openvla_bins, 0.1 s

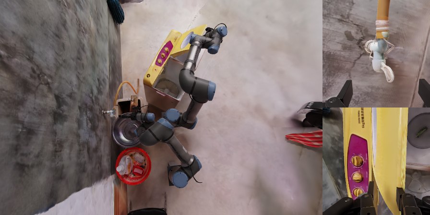R 288 -555 1364, -50 -4 87, 74 51 45, 30. L -378 77 1447, -96 -4 26, 26 -3 96, 88. Camera 2259, 0 -25 -97

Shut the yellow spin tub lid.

131 130 131 129 126 129 88 128 128 128 128 128 128 255
